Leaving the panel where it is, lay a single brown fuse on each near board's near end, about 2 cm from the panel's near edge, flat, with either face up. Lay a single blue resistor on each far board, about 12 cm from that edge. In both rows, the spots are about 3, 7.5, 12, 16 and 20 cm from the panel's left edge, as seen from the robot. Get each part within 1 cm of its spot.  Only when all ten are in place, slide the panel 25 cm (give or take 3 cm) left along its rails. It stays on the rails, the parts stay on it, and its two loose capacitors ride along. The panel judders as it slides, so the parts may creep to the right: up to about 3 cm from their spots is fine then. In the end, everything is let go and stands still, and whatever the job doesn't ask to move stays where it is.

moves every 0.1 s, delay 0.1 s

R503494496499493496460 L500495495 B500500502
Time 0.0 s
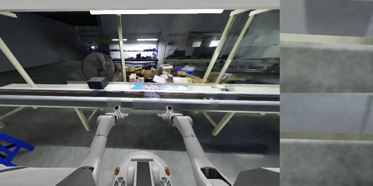C531 R569664407500565576600500499119e557604261 L453663408503565576600495500119e441604261 E500530

R505487493498486493460 L499490490501500500500
R512485490497484490460 L499489486502500500500
R513485489497484489460 L499491485
R513483491497484490460 L499492484501500500500
R514481492497483490480 L499490485
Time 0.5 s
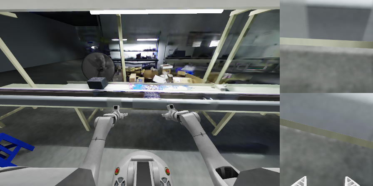C531 R570658403490569572596489524036e573604261 L452658404503562578600496500119e441605255 E500530

R513481492497483490500 L498491485501500501500
R512481492498483489500 L498490485
R512481493498483490500 L498491484501500500500
R511480493498483490500 L499490485502500500500
R511479494498483490500 L498491485
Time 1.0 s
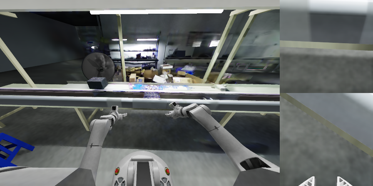C531 R574650397481575563582477553024e596596263 L452651397502560580600496500119e441606248 E500530

R510479494498483490500 L499490486501500501500
R511478495498483490500 L499490485501500501500
R510478494499483490500 L499490485502500501500
R511478495499483490500 L497490485
R510479494498483490500 L498489486501500501500
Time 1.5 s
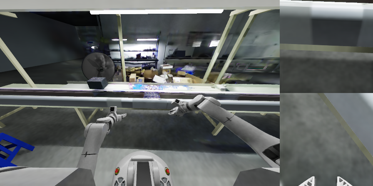C531 R577642392476582552557469576024e613583267 L452645391502557582600496500119e440606240 E500530

R512478495498483490500 L498490485501500501500
R512478496499483490500 L498490485501500500500
R512478496499483490500 L498491485501500500500
R511478495498483490500 L498490485501500501500
R511478495498483491500 L499490485501501501500
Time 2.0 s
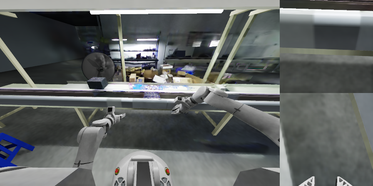C531 R581634387475588540526466590024e622570271 L451638384502555584600497500119e440605233 E500530

R510478496499483491500 L499490486502501500500
R511479495499483491500 L498491485
R510479495498483491500e507477511 L499489486501500500500
R510479495498483490500e506476512 L500489486501500501500
R510472498500483491500 L500490485501500501500
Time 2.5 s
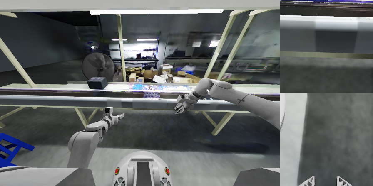C531 R585627382479594527492470595024e626561276 L450632378502552585600497499119e439604226 E500530

R510474498500483491500 L499490485501500500500
R510479494498483491500 L498490486502500500500
R510471498499483491500 L498490486
R512462505502483491500 L499489486501500501500
R510459507503483491500 L499489486501500501500
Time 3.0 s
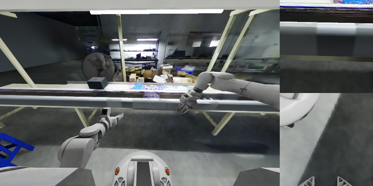C531 R589622375488598515459481589024e628547281 L449626372502549587600498499119e439602218 E500530

R508462505502483492500 L499490485501500500500
R507460506502483492500 L499489485502500500500
R506463505501483492500 L499488486
R505464505501482492500 L499489486502500500500
R505465504501482492500 L499489486
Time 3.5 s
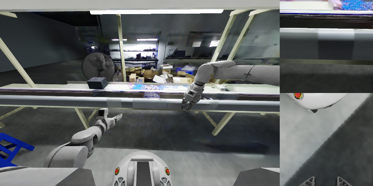C531 R594612371499600509432493573024e629529285 L449620365501547588600499499119e439599211 E500530

R505471500500484492500 L500489486501500500500
R504475500500485493500 L500489486501500500500
R501483502501491496500 L500495491
R500491502501497499500 L500498497
R500498500
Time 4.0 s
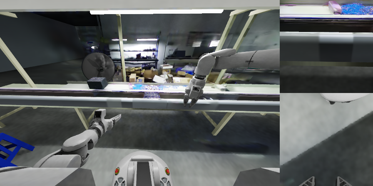C531 R596602370507599509417501556024e627517288 L449615360501545589600499499119e439596204 E500530

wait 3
B504498503
B509497506
B513495507
B517493509
B519491509
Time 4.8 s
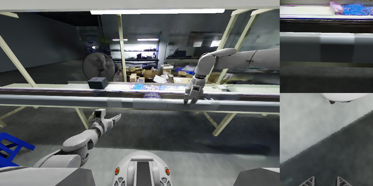C530 R594601372508599509417501556024e625517290 L447614363502545589600499499119e436595208 E500530

B520491509
B521490510
B521490510
B521490510
B521490509
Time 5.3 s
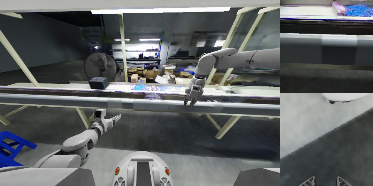C530 R593601373508599509417501555024e625517291 L446615362501545589600499500119e437595206 E500530

B520490509
B520490509
B520490510
B520490510
B520490510
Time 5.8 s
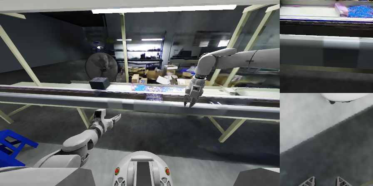C530 R593605367508599509417501556024e624520284 L446618357501545589600499499119e436598202 E500530

B520490509
B520491509
B521491509
B521491510
B521490510
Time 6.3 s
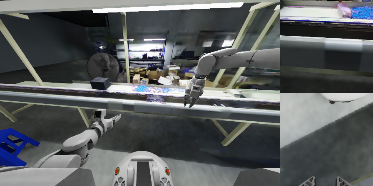C530 R593600373508599509417501556024e625516290 L446614362501545589600499499119e437594207 E500530

B520490510
B520490509
B520490509
B520490509
B520490510
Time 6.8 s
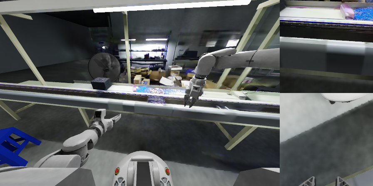C531 R594601371508599509416501555024e626516289 L446614360500545589600499500119e438595204 E500530

B520490510
B520490510
B520490510
B520490509
B521490509
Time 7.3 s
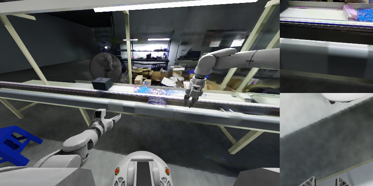C531 R593601371508599509417501556024e624517288 L446614361501545589600499499119e436595205 E500530

B521490509
B521490509
B520490510
B520490510
B520490510
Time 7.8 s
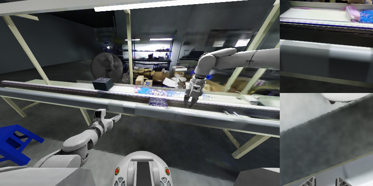C530 R594601371508599509417501555024e625517288 L447614360501545589600499500119e438595204 E500530

B520490510
B520490509
B520490509
B520490509
B520490510
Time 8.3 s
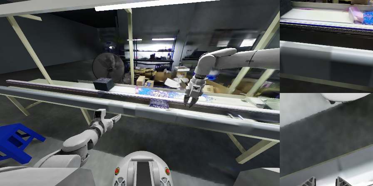C530 R596599373508599509417501555024e628515290 L449612362501545589600499500119e440593206 E500530

B520490510
B520490510
B520490509
B520490509
B520490509
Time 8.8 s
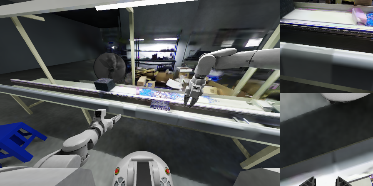C531 R593602370508599509417501556024e623517287 L445615360502545589600499499119e435596205 E500530

B520490509
B520490510
B520490510
B520490510
B520490509
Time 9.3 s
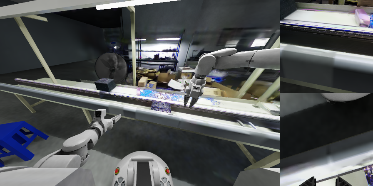C531 R596604371508599509417501555024e628520288 L449617360501545589600499500119e440598204 E500530

B520490509
B520490509
B520490510
B520490510
B520490510
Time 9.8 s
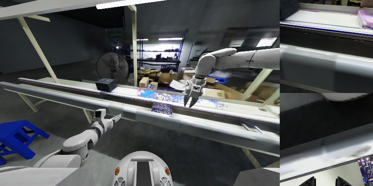C531 R594599373508599509417501556024e625514290 L447612362501545589600499500119e437593207 E500530

B520490510
B520490509
B520490509
B520490509
B520490509
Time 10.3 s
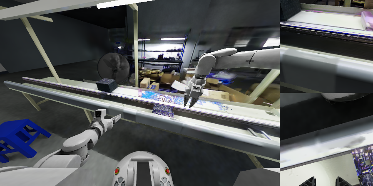C531 R593605371508599509417501556024e624520288 L446618361502545589600499499119e436599206 E500530

B520490510
B520490510
B520490510
B520490510
B520490509
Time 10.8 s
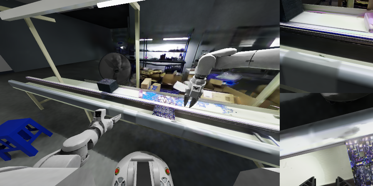C531 R593604372508599509417501556024e624520289 L445617362501545589600499499119e435598206 E500530

B519490509
B519490509
B519490509
B520490510
B520490510
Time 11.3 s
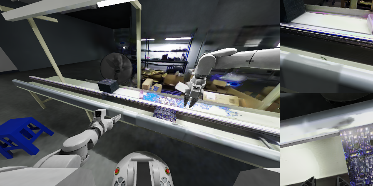C531 R593602371508599509417501555024e625518288 L446615360501545589600499500119e437596204 E500530

B520490510
B520490510
B520490509
B520490509
B519490509
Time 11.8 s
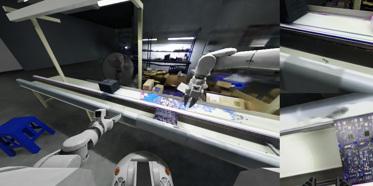C531 R597599369508599509417501556024e628514286 L449612358501545589600499499119e440593203 E500530

B519490509
B519490510
B519490510
B520490510
B520490509
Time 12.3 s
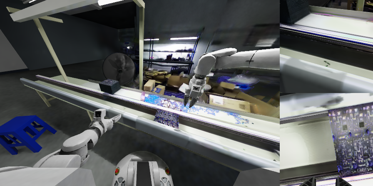C530 R593605375508599509417501556024e624521292 L446618364501545589600499499119e436599209 E500530

B520490509
B520490509
B520490510
B520490510
B519490510
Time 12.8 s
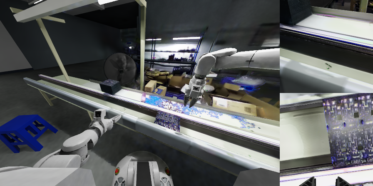C531 R593601370508599509417501556024e624517287 L445615359501545589600499500119e436595204 E500530

B519490509
B519490509
B519490509
B520489509
B520490510
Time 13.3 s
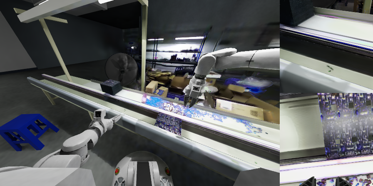C530 R594602371508599509417501555024e626517289 L447615360501545589600499500119e438596205 E500530

B520490510
B520490510
B520490510
B520490509
B520490509
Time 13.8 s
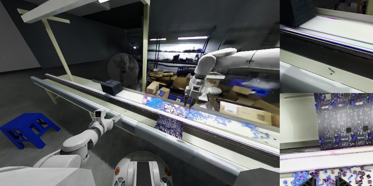C530 R598600373507599509416501555024e630516291 L451614361500545589600499501119e443594205 E500530

B520491509
B520491510
B520491510
B520491510
B520492509
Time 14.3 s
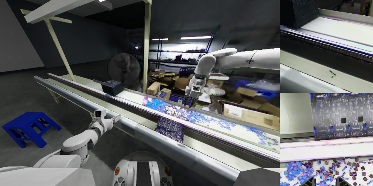C531 R598601376507599509416501554024e631516294 L451614363499545589600499501119e445595207 E500530

B520492509
B520492509
B520492510
B521493510
B521493509
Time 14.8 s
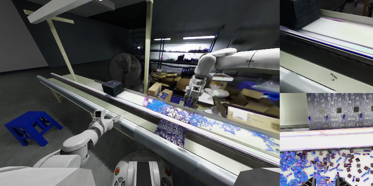C530 R592603373508599509417501556024e623518290 L445616362501545589600499499119e435597207 E500530

B521493509
B521493509
B521493510
B521494510
B521494510
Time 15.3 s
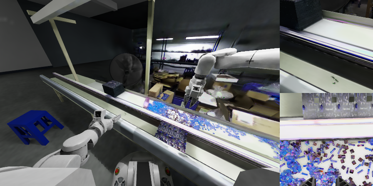C530 R594601371508599509417501555024e625516289 L446614360501545589600499500119e437595205 E500530

B521494509
B521493509
B517495507
B512497504
B508499502
